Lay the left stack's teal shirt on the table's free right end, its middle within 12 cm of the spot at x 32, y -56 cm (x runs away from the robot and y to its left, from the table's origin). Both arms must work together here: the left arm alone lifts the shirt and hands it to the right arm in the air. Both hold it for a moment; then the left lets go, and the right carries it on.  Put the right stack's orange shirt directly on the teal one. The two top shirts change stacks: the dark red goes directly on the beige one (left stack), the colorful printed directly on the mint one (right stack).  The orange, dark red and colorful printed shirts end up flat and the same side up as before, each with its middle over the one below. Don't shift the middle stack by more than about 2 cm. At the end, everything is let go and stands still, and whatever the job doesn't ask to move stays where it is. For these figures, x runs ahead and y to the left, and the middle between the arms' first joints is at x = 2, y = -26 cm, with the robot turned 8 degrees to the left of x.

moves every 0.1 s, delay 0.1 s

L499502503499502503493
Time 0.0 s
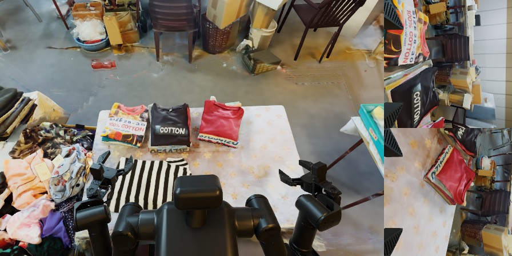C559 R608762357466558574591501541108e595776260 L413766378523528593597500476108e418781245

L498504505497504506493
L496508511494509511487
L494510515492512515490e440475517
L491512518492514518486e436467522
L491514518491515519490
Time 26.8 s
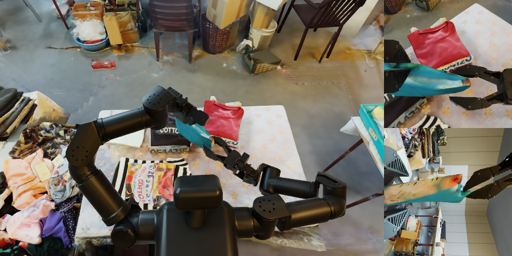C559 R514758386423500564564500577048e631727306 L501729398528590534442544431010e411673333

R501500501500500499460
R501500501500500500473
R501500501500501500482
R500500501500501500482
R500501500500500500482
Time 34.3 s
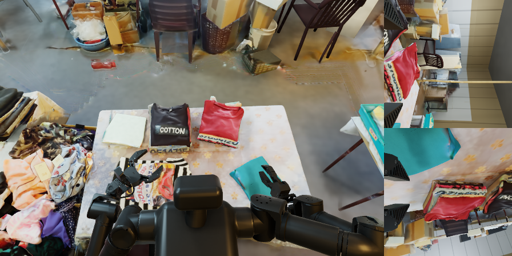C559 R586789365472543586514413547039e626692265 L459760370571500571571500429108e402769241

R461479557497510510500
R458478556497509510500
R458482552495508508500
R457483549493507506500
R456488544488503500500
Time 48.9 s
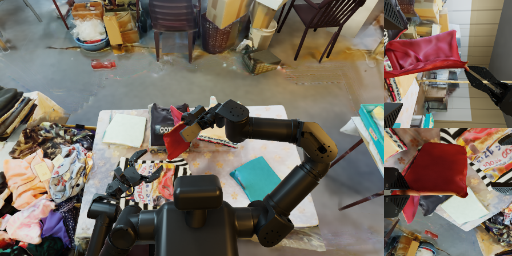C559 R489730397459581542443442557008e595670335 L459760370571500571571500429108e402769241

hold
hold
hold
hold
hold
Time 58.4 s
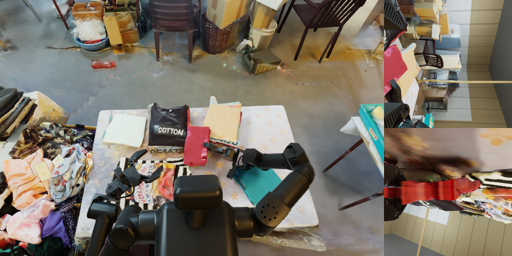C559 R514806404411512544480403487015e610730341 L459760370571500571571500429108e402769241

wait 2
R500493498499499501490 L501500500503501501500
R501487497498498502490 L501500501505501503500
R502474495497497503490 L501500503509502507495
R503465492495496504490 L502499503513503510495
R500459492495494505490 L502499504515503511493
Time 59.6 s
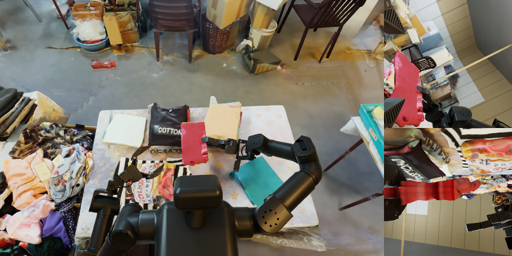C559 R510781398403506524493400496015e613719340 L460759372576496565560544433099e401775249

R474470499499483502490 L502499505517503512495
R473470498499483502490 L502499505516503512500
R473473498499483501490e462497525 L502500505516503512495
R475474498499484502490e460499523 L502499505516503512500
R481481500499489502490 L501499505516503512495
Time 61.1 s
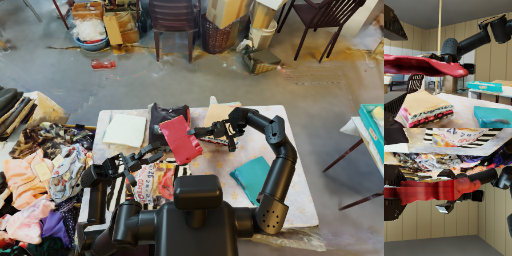C559 R491759395402500481500400500015e586714358 L464759377588500548501600498083e397781279

L499499502
hold
hold
L507499504
L514499508
L525498513
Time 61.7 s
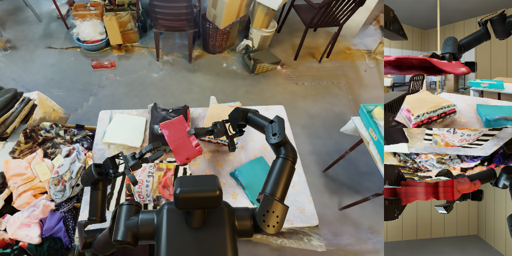C559 R491759394402500481500400500015e586714358 L465759379587500549500600500083e398782282

L531498517
L533497516500501499488
L532498515500501499488
L523498511500501500490
L515498507
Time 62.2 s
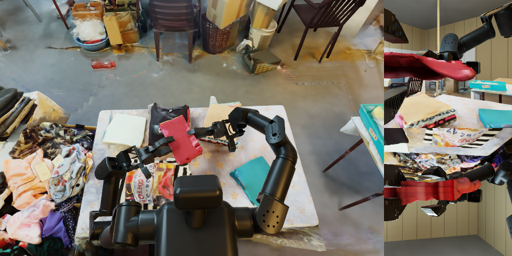C559 R491759394402500481500400500015e586714358 L479759387587500548500600500073e404785289

L506500504500500500460
L502500501500500500460
L500500500500500500460
L500500500500500500460
L500500500500500500468
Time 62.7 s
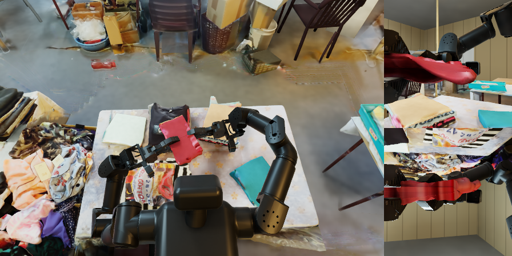C559 R491759395402500481500400500015e586714358 L482759388588500548500600500030e405786292

L500500500500500500474
L500500500500500500474
L500500500500500500474
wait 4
R500501500500500500526
R501501500500500500526
R502500500500500500522
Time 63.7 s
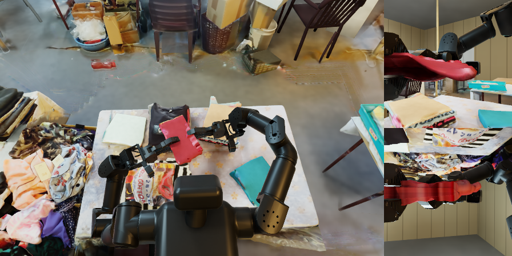C559 R492759394402500481500400500025e587714357 L482759388588500548500600500026e405786292

R502499501500500500509
R510499503
R517499505
R527501508500502499500 L498500501500499500490
R533501510499504498500 L495500502
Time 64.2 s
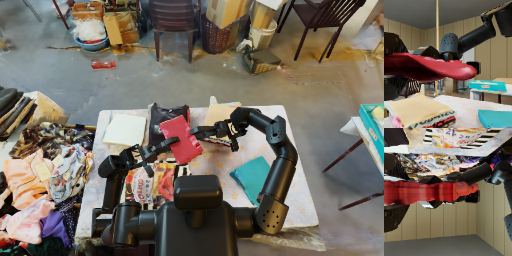C559 R496759395402500480500400500040e589714356 L482759388588500548500600500026e405786291

R533502512498510494500 L481501506500494500490
R529503511498515491500 L469502510499490501490
R526501510497519490500 L455504515498486502490
R523502509496521488500 L446505517498484503490
R521501508495522487500 L441506519498483503490
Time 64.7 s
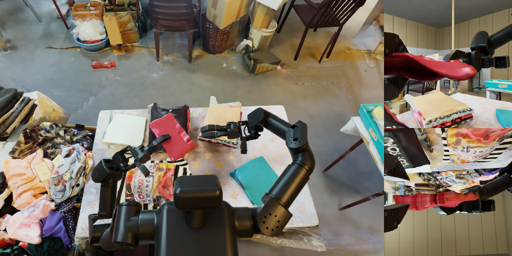C559 R510763401401516504485401506040e604709346 L468760393579503561499600498026e404785286

R519500507496522488500 L442505518499483502490
R517500506496521488500 L442506519499482502490
R515501505496521488500e533507453 L443509519498482502490
R513501506497522488500e527513457 L444512519497482502490
R512501506497522489500 L444516520497482501490
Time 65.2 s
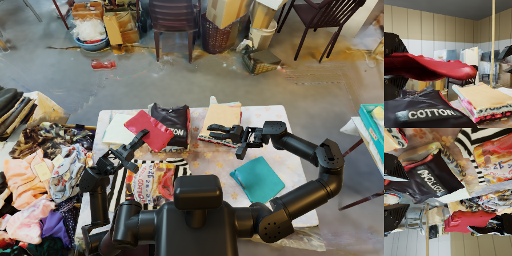C559 R520767406418542539465410524040e623705325 L439764403556508582495600493026e403785278

R510503505495521489500 L445523520497481501490
R510506505494520490500 L446527521496480501490
R508508504491520492500 L448531521495480500490
R507511505489520493500 L449533522495480500490
R505512505487519494500 L453535521495481501490
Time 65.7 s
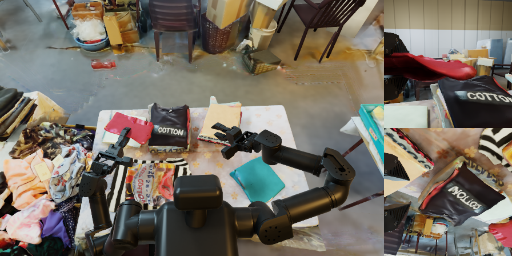C559 R528772410449562559464422551040e625705319 L411778414524516596496599485026e407787277

R505515505486519495500 L459536520495482501490
R504516506486519495500 L471540515493487500490
R504517507486520495500 L481542511490492500490
R504517509486520496500e466496537 L490542507489496500490
R503518509486520496500e465502536 L496539505489499500490
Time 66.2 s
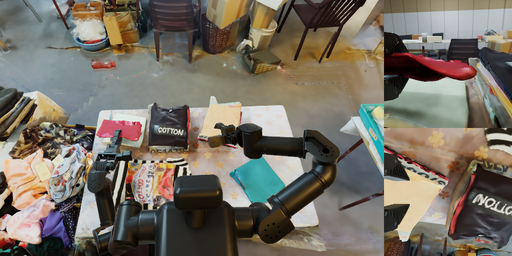C559 R532781412475580554480441578040e614696334 L394796422500528596500596472026e412789280

R503519509485521496500 L499532502491500500490
R502519509485520496500 L499524501494500500490
R502518510487520497500 L499516501497500500490
R503518509487519496500 L499512500
R502514507490514497500 L499509499
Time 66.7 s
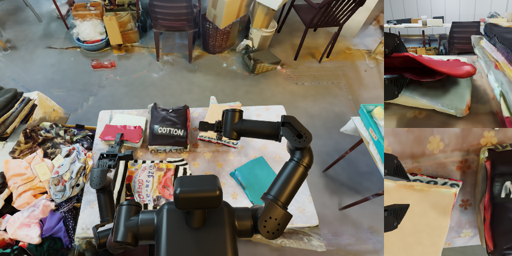C559 R536792416500594533512467594040e594697351 L394810423500539592500592461026e410789283

R501509506494510498500 L499507499
R501505502497505500500 L499506498
L499506498
L499506498
L499506498
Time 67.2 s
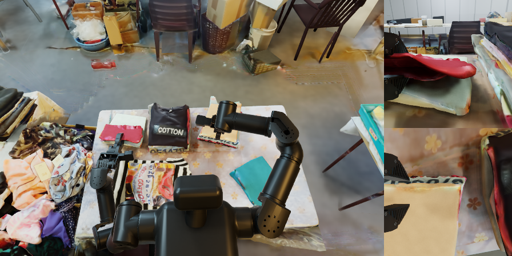C559 R536795417506597525522474594040e586699356 L394810423500539592500592461026e410789283

L499505498
L499504499
L500503499
hold
hold
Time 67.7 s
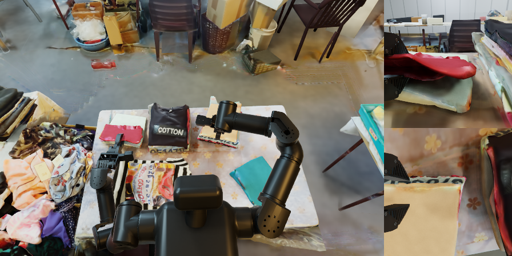C559 R536795418506597525522474594040e586699355 L393811423500540592500592460026e410789283

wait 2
L500500501498500500507
L500500502496500500500
L500499504494500500519
L499497506493500500518
L500493508493500500524
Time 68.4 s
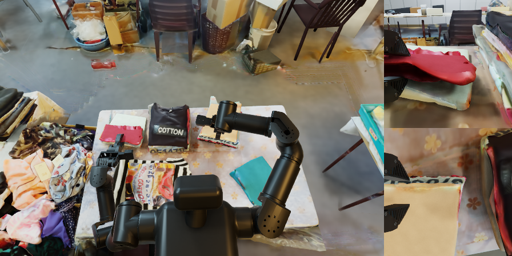C559 R536795418506597525522474594040e586699355 L393813423499547588500588453035e409788285

L500492508492500500516
L501493501493500500510
L501495495494501500500
L501496489494501500500
L500496485494500501500
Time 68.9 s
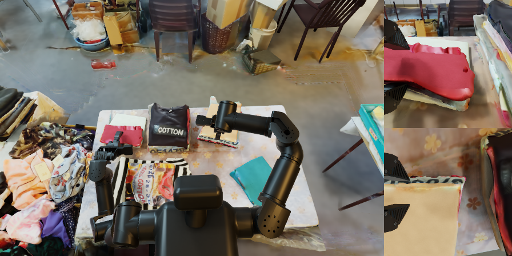C559 R536795418506597525522474594040e586699355 L393813422500560580501580440054e407787290

L500494482496500501500
L500492481498500500500
L499492480499500500500
L500491479499500500500
L500485482493500500490
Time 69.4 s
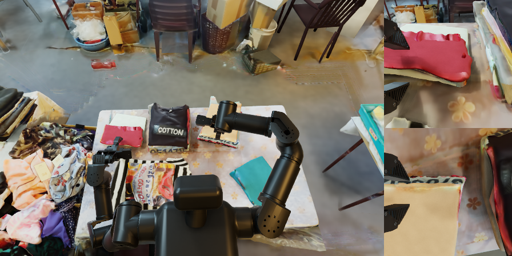C559 R536795418506597525522474594040e586699355 L393814411500568574501574432055e405786286

L500479486487501501490
L500469499483501501489
L501467506479501500494
L501469514479501500495
L500474517479501501500
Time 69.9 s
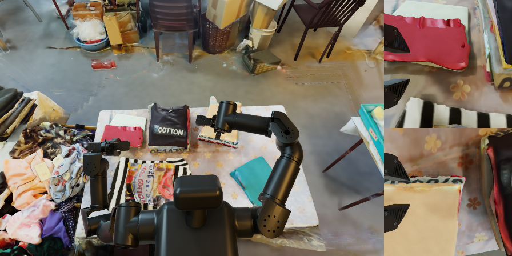C559 R536795418506597525522474594040e586699355 L393807404500589545501545411043e398780297

L501481516485501501500e481464544
L501485515491500500500e482468528
L499492508496500501500
L501494505
L500495503
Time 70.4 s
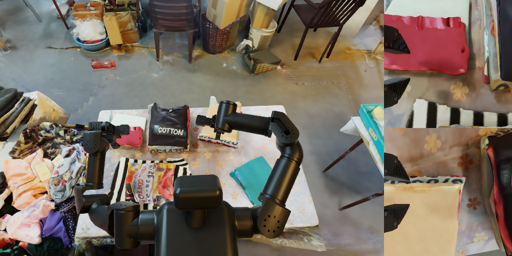C559 R536795418506597525522474594040e586699355 L393802408500597524501524403041e392767314

L500495503
L500495504
L500495504
L500495503
L500497502
L500498501
hold
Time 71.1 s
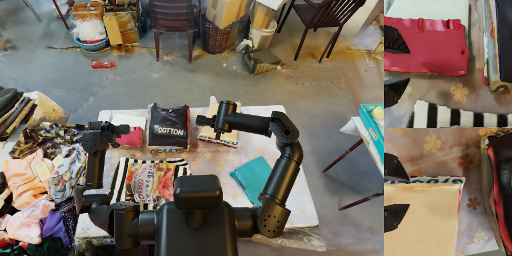C559 R536795418506597525522474594040e586699355 L393801409500597526501526403041e391767314

hold
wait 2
L500506500497501500500
L500512500494502500500
L501518500492503500500e494487508
L502521500492503500500e492485508
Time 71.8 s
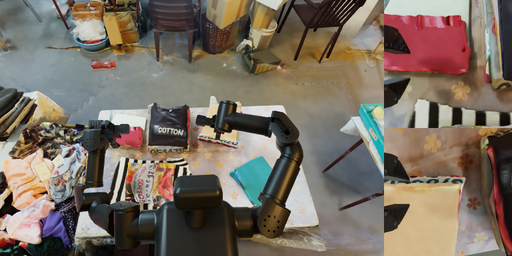C559 R536795418506597525522474594040e586699355 L393803409501598521498521402041e391766316

L497519499495501501500
L500516499
L500512499
L500510498e492492497
L501506499499500500460e492491498
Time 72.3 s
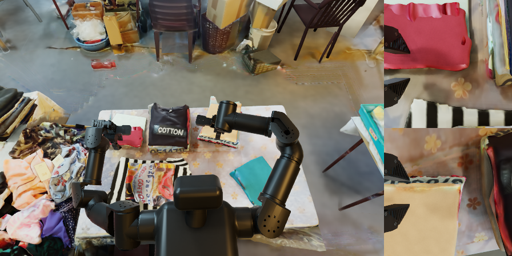C559 R536795418506597525522474594040e586699355 L393810409501599516497516401041e390763317

L498502499499500502460
L501501500500500500470
L500500500500500500490
hold
hold
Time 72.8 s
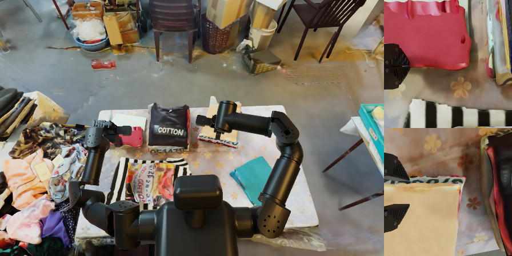C559 R536795418506597525522474594040e586699355 L393812409501599516496516401000e388761317

hold
hold
hold
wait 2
L500500500500500500540
L500499500500500500540
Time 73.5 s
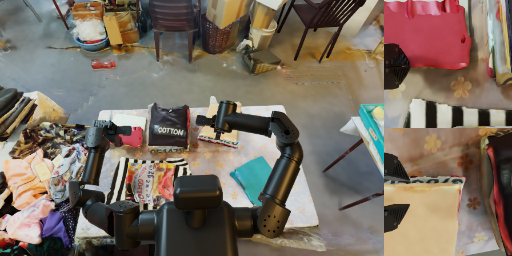C559 R536795418506597525522474594040e586699355 L393812409501599516496516401003e387760317

L500498501500500500540
L500497502500500500525e493490500
L500498506500500500513e494488504
L499500511500500501506
L501503511
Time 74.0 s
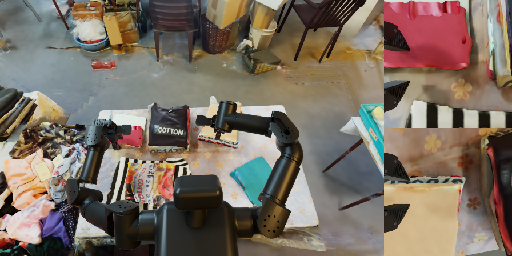C559 R536795418506597525522474594040e586699355 L393811410500599515497515401049e386758318

L502505509
L501506505
L502506502e496493500
L502503501500500500460e495493499
L499500500500500501460
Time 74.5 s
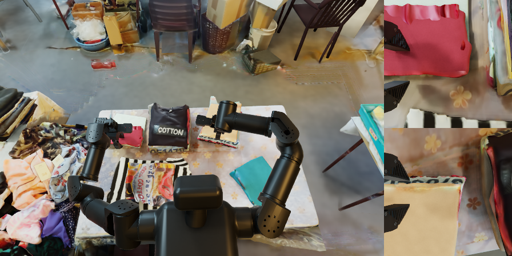C559 R536795418506597525522474594040e586699355 L394813413501599516497516401051e387756321

L501500500500501500460
L500502498500500500477
L500503498499500500490
L500503498499500500492
L500503498499500500492
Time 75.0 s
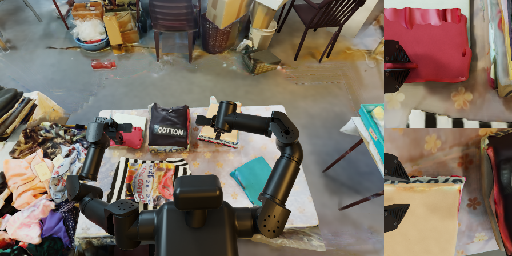C559 R536795418506597525522474594040e586699355 L393812414500599516497516401009e386755321

L501503498500500500492
L501502498
L501502499
hold
hold
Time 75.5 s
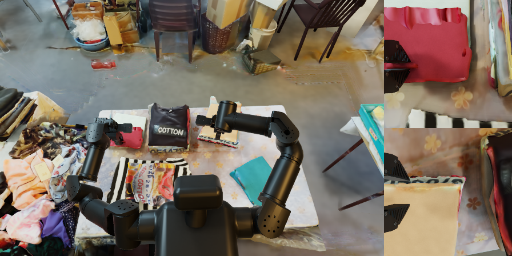C559 R536795418506597525522474594040e586699355 L393813413500599516497516401009e386755321

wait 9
L500498500
L499494500
L498486501
L498477503
L498470508e494483505
L499466513504500500492e494481507
L498465518505500500492
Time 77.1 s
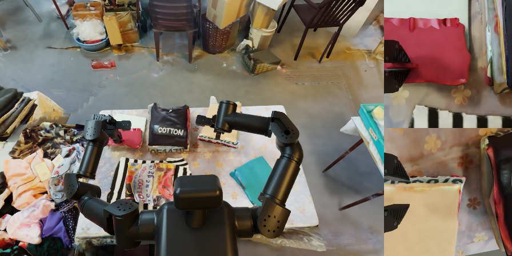C559 R536795418506597525522474594040e586699355 L393806414501599515497515401009e386752322

L500465521505500500492
L501468526505500500492
L502470530505501500492
L502475533505501499492e510480523
L502478535505500499492e512478524
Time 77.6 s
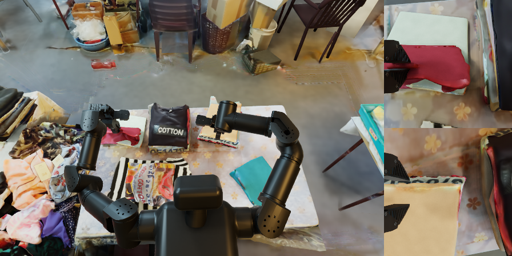C559 R536795418506597525522474594040e586699355 L393792424501598521496521402009e389745330

L501484536505500501492
L502488537505500500492
L502493534503500500492
L501497531
L501498522
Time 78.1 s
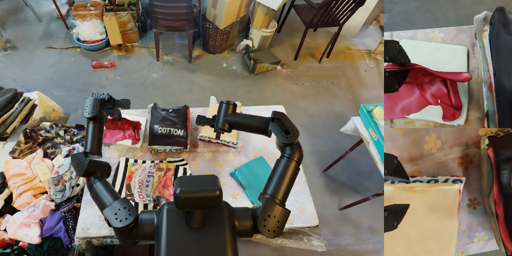C559 R536795418506597525522474594040e586699355 L393789441501596526496526404009e398736342

L500498514e519481515
L499497508
L500496503e501498501
L500496502e496503497
L500496502
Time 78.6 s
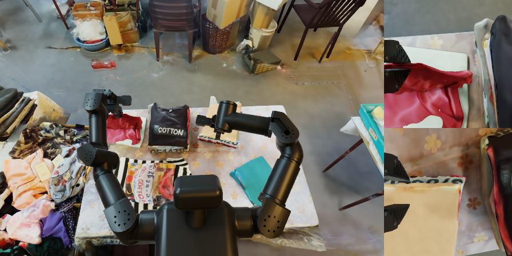C559 R536795418506597525522474594040e586699355 L394789446501597526496526404009e407729349

L500496502e496503498
L500496502e496503498
L500497502e496503498
L500498501
L500498501e497503498
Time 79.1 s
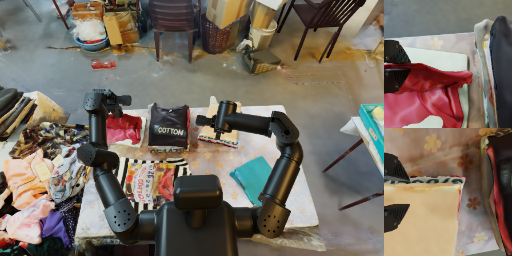C559 R536795418506597525522474594040e586699355 L393789446501596526496526404009e407729349

L501498501
Le497504498
Le497504498
Le497504498
Le497504498
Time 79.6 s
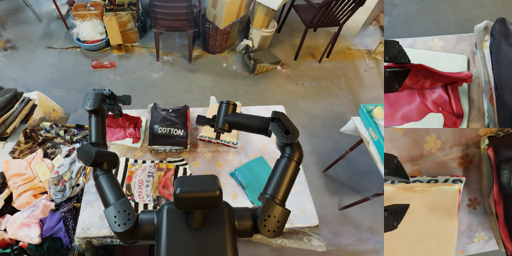C559 R536795418506597525522474594040e586699355 L393788446501596527496527404009e406729349

Le497504498
Le497504498
L500500500501500499532e497503498
L500499500501500499532e496503498
L498500499500499500527
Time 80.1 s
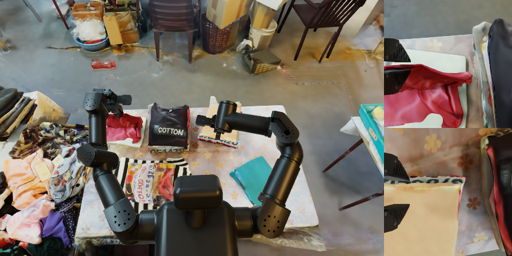C559 R536795418506597525522474594040e586699355 L394788446501596527496528404013e406729349

L499499500500500500511
L500495497
L500492493
L499488487
L499485483
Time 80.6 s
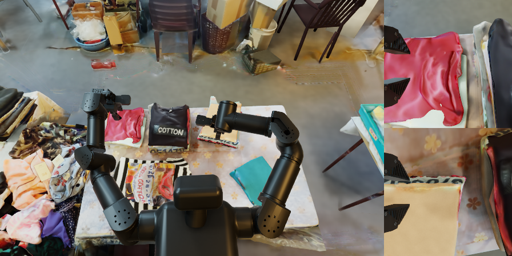C559 R536795418506597525522474594040e586699355 L393786444501596527497527404040e402731346

L500486486
L501490490
L501495494
L499498498
hold
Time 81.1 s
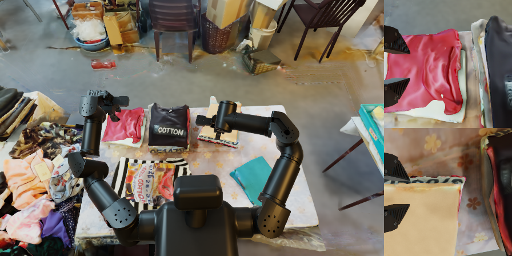C559 R536795418506597525522474594040e586699355 L394781439501596528496528404040e395735341

hold
hold
hold
hold
hold
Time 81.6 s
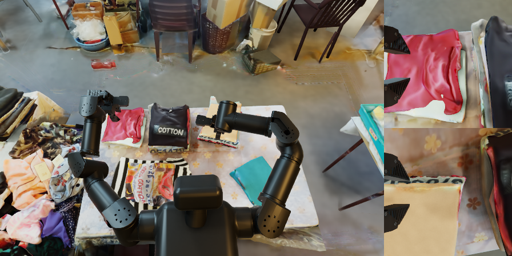C559 R536795418506597525522474594040e586699356 L393781439502596528496528404040e395735341

hold
R500507500
R500514501
R501523500
R501528501
R501527499
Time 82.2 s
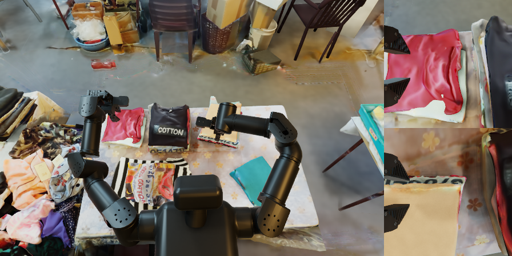C559 R536801418505596526522474594040e586702356 L393781439502596528496528404040e395735340

R500522499
R500514500
R500510500
R500505501500500499461
R500502500500500499461
